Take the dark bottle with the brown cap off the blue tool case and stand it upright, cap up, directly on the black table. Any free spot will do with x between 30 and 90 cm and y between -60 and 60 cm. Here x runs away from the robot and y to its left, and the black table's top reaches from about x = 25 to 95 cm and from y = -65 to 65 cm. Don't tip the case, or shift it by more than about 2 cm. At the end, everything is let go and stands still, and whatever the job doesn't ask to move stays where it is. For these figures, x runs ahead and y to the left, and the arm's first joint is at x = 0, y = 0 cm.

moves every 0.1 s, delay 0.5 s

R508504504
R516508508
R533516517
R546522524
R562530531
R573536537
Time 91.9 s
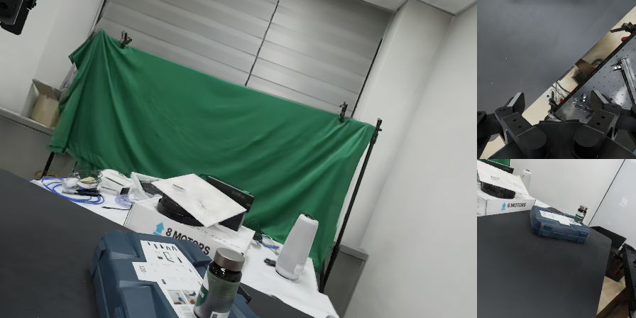C501 R420494335499600500559500419085

R582540541
R587542543
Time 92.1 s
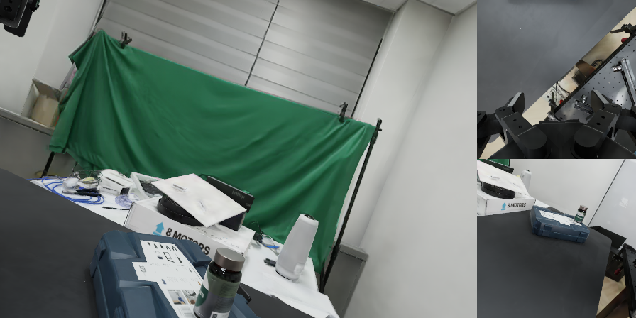C501 R421494335499600500559500419085

R589544544
R590545545
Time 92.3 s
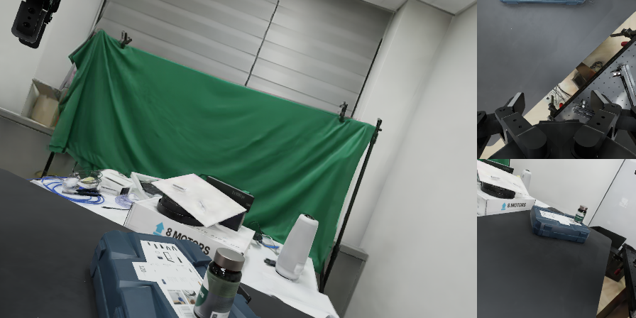C501 R426496338500600500558501419085

R591545545
R591545545
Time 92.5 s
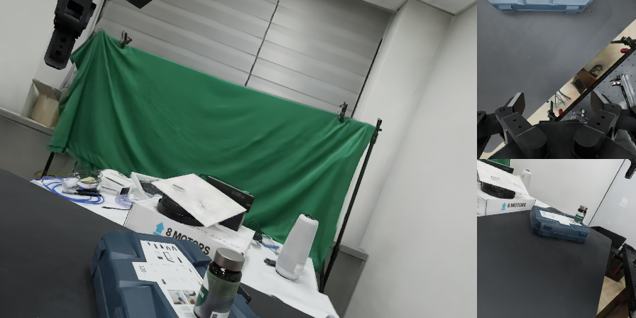C501 R432499341500600500558500419085

R591545545
R591545545
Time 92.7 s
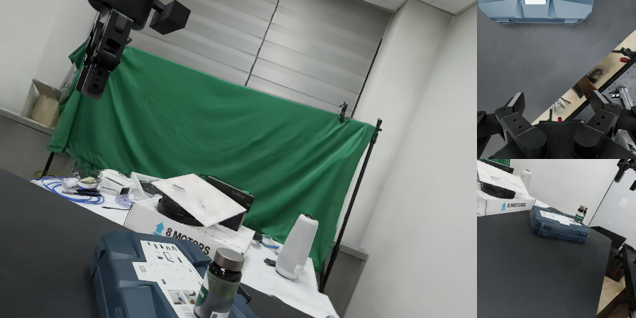C501 R445505348500600500558500419085

R585543542
R579540539
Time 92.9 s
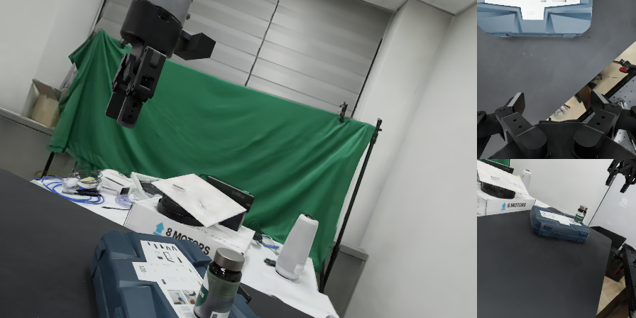C501 R456510353500600500558501419085

R566535533
R556529527
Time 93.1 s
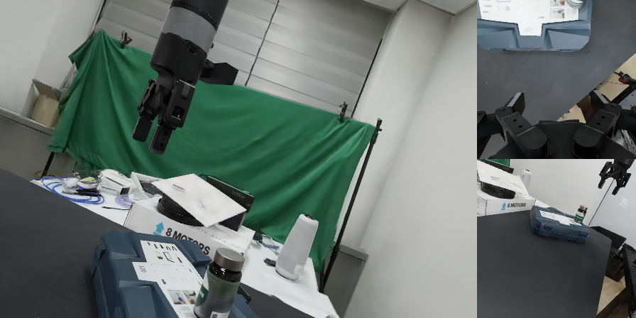C501 R467515358500600500558501419085

R541523520
R530517514
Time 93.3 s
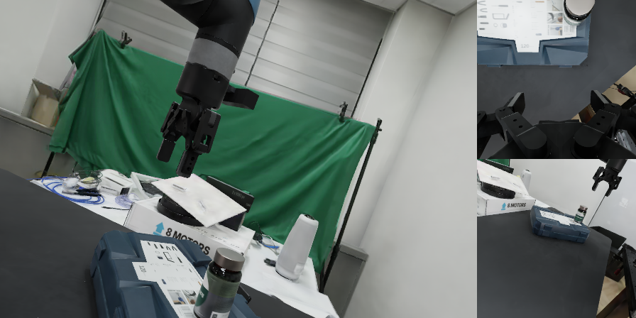C501 R478520364500600500558501419085

R519512509
R511508505
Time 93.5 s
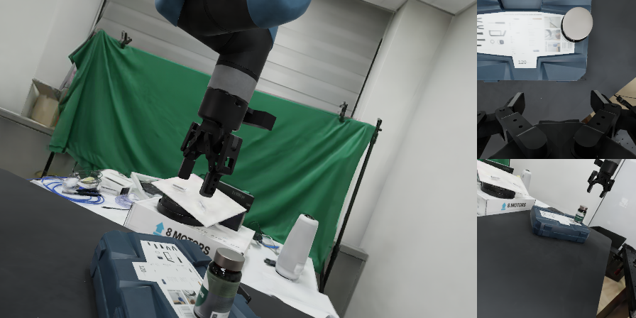C501 R488525369500600500558501419085

R506505502
R503503501
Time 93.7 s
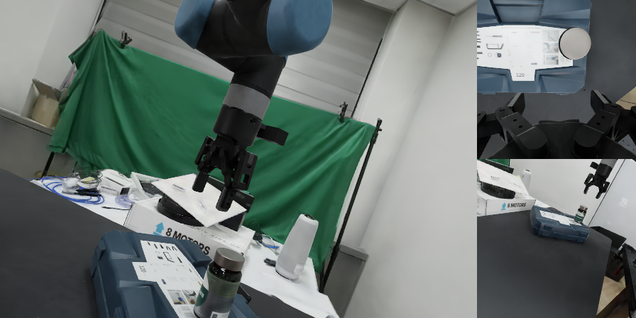C501 R494528371500600500558501419085

R502503500
R501502499
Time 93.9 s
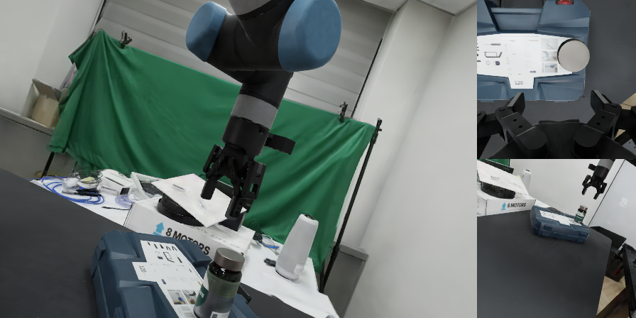C501 R499530374500600500558501419085

R500502499
hold
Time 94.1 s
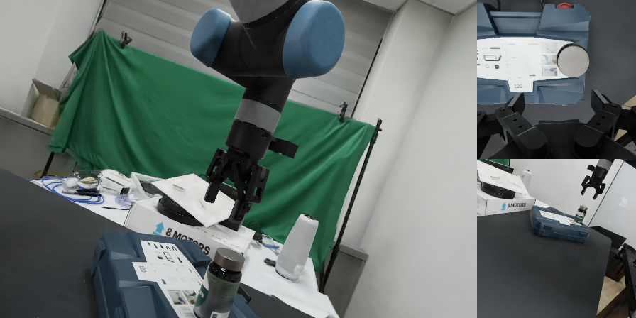C501 R501531375500600500558501419085

hold
hold
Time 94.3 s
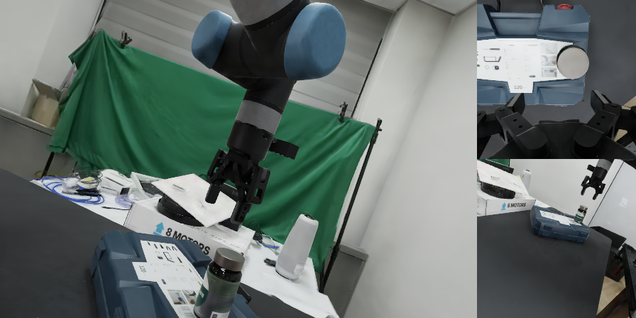C501 R501531375500600500558501419085

R508503499
R516507499
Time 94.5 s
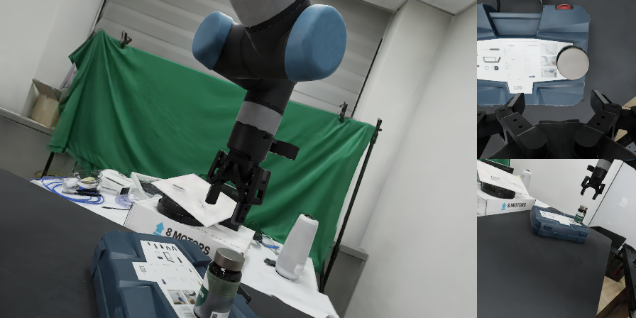C501 R501532375499600500559501419085

R528517499
R537527499
R534540499
R527550499
R518555500
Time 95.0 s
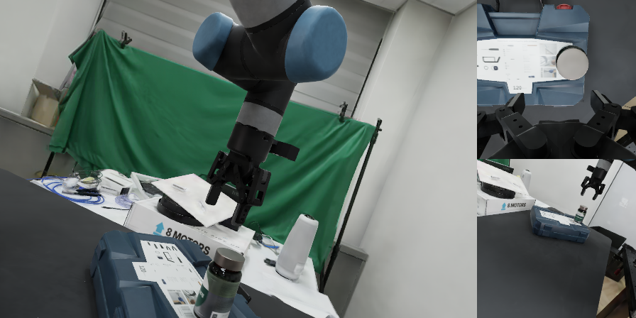C501 R501532375499600500559500419085

R510556500500500499500
R505551500
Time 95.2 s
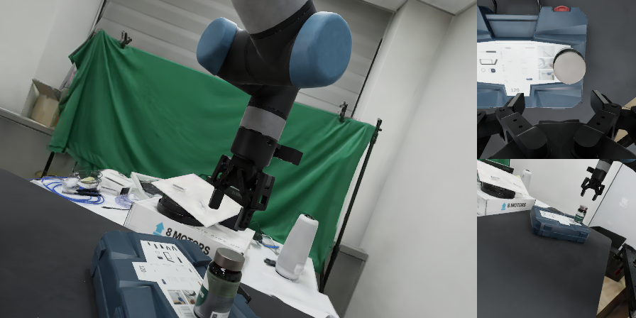C501 R503533375499600500559500419085

R502544500
R500534499
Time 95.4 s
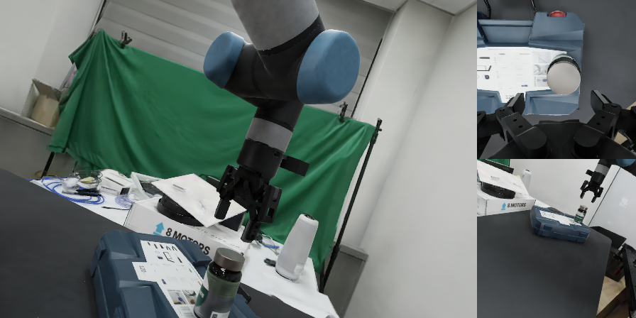C501 R509538374499600500559500419085

R500525499
R499516499
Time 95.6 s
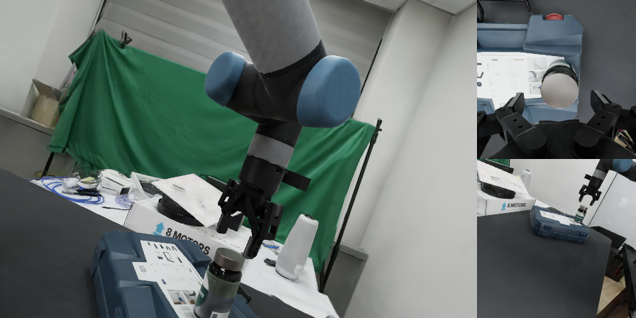C501 R512544374499600500559500419085

R499510499
R499506500
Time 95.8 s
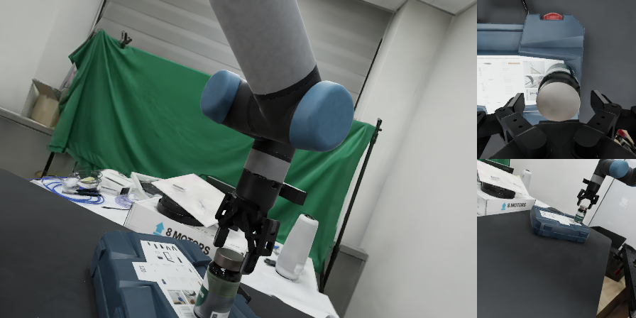C501 R512551374500600500559500419085

R499503500
R499502500
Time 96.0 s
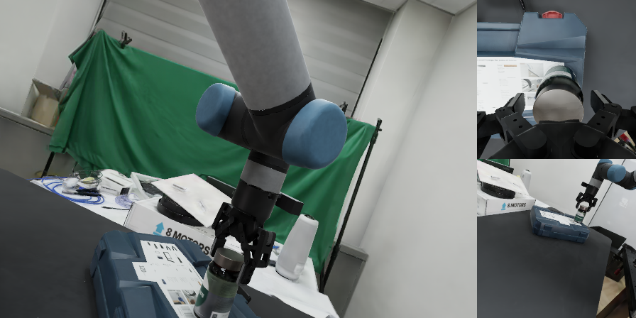C501 R513555374500600500559500419085

hold
hold
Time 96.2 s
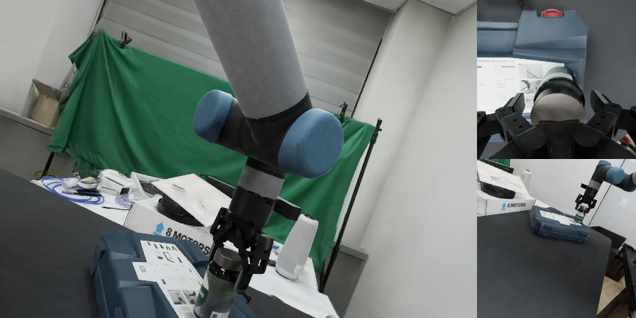C501 R513557374500600500559500419085

hold
R500500500500500500460
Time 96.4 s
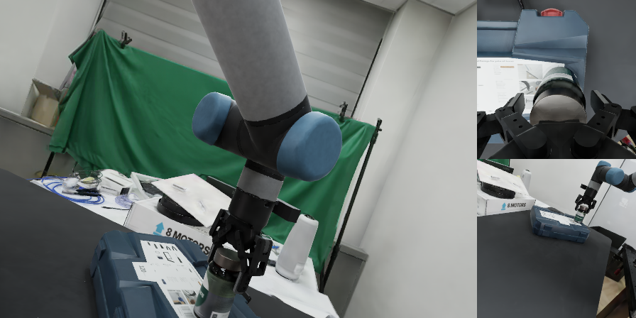C501 R513558374500600500559500419085

R500499500500500500460
R500499500500500500460
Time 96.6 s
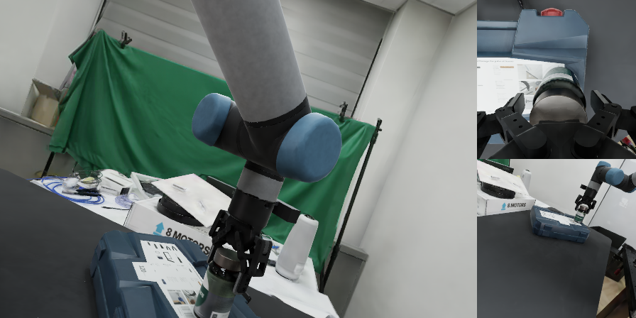C501 R513558374500600500559500419085

hold
R500499500500500500460
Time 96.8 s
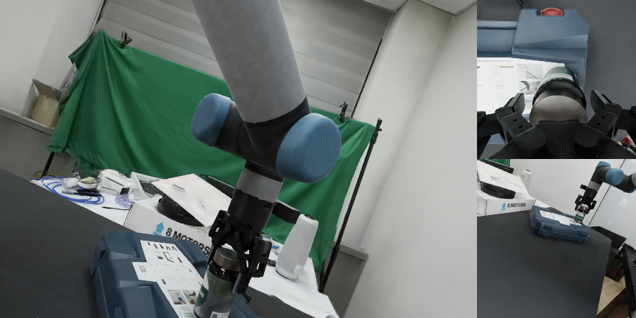C501 R512559374500600500559500419085

R500499500500500500460
R500492500500500500460
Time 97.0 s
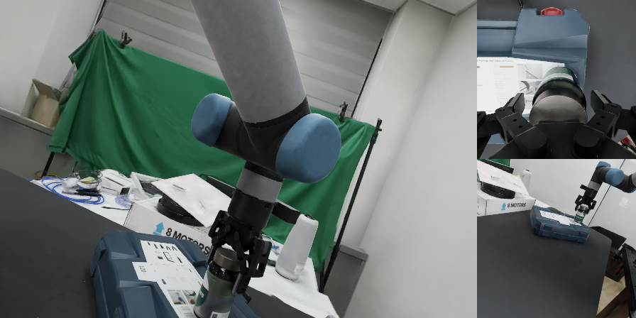C501 R512559374500600500559500419085

R499485500500500500460
R488476496
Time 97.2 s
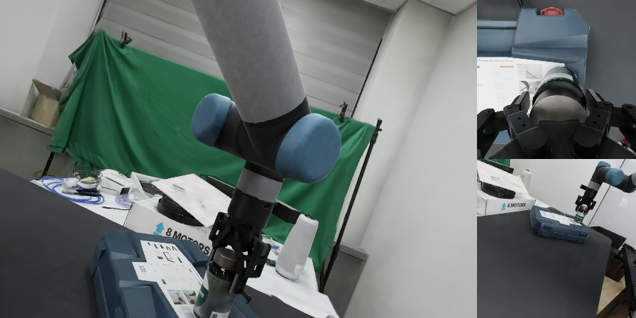C501 R512559374500600500559500419066

R477467492
R454470483
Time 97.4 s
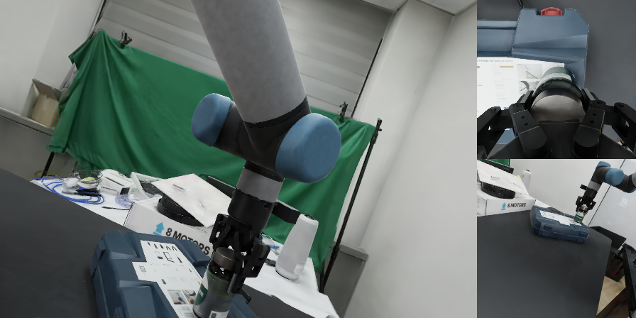C501 R512559374500600500559500419060

R433475475
R417483468
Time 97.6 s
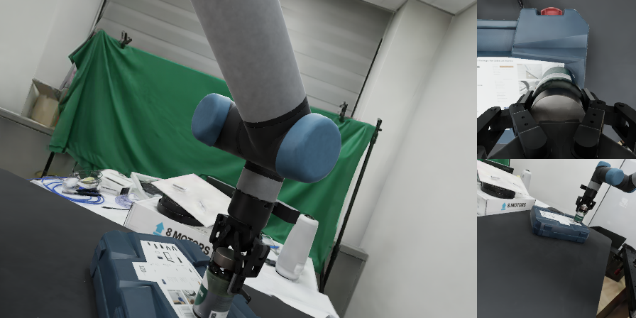C501 R512558374500600500559500419060

R407489464
R403493462
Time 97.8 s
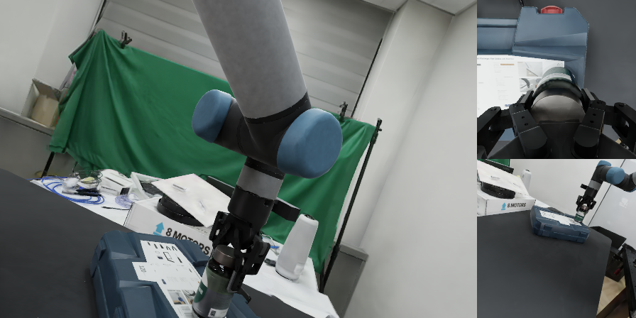C501 R511557374499600499559500419060

R400496461
R401505461
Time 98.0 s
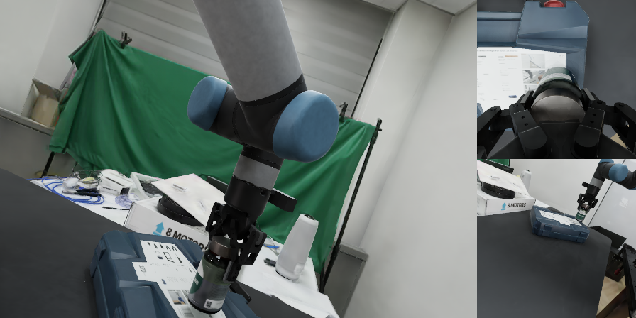C501 R507553372499600499559500419060

R401513461
R410532465
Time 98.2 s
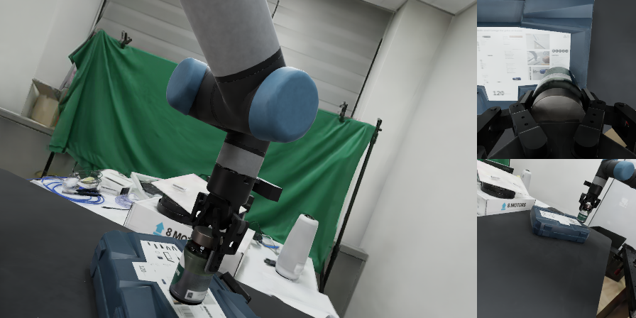C501 R497551369499600499559500419060

R418548468
R438560475
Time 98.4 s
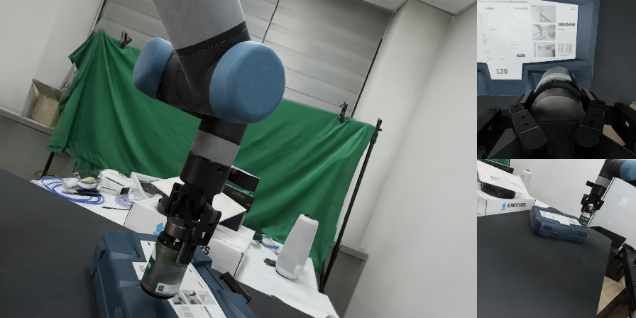C501 R485550364499600499559500419060

R454567481
R471563488
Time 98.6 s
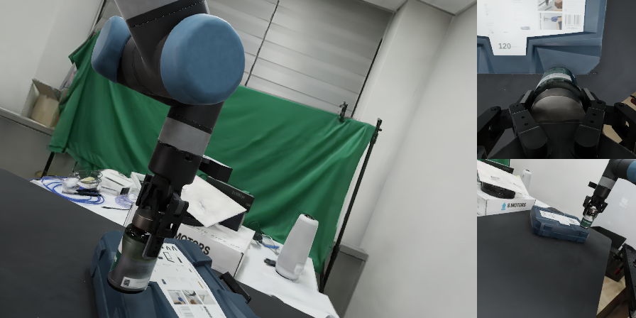C501 R473551360499600499559500419060

R482557493
R490545496
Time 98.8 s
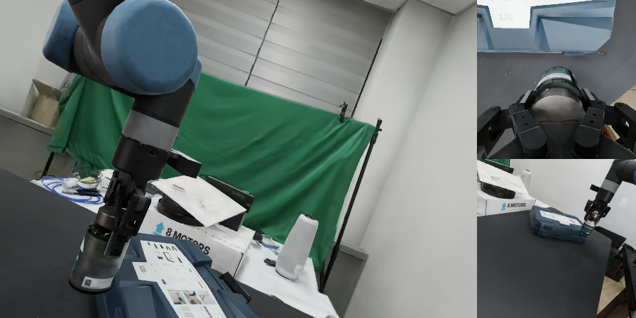C501 R462554355499600499559500419060

R495535498
R498524499
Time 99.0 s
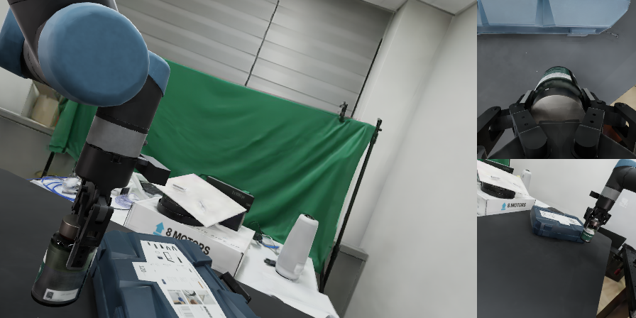C501 R453561352500600499559500419060

R499516500
R500510500
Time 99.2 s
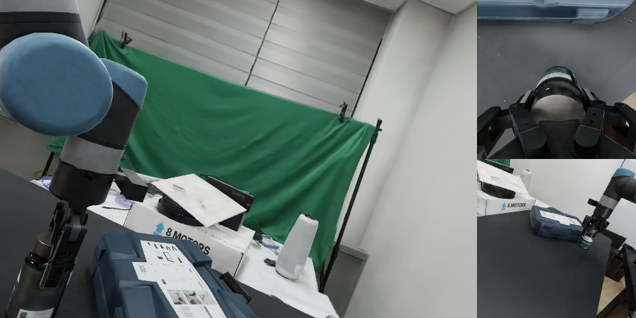C501 R449569351500600500559500419060

R500505501
R500503501
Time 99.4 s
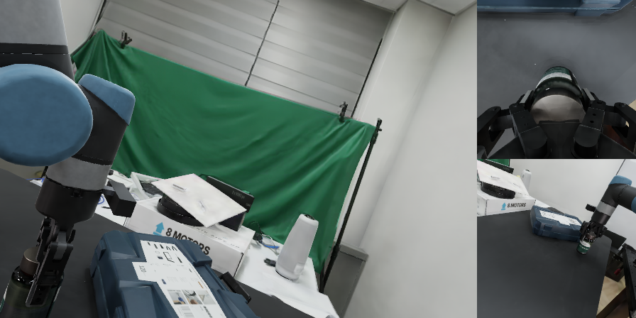C501 R448574350500600500559500419060

hold
hold
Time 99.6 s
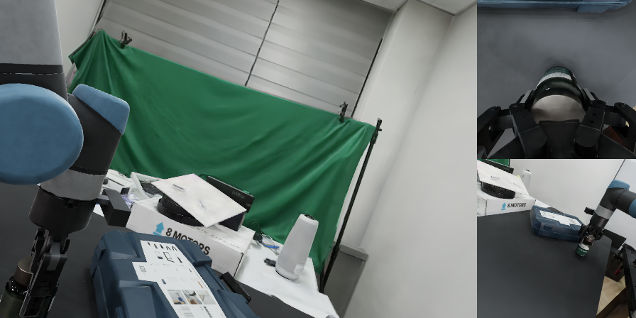C501 R447579350500600500559500419060

hold
R500499500500500500525
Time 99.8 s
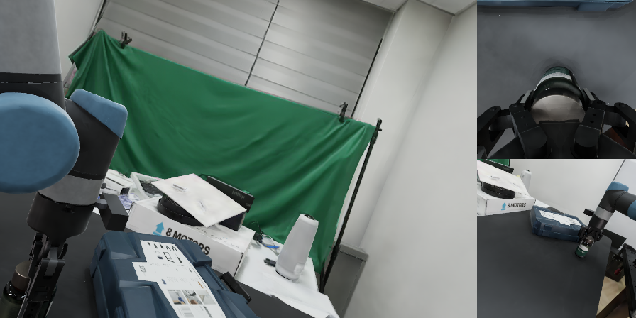C501 R447580350500600500559500419060

R500499500500500500525
R500499500500500500525
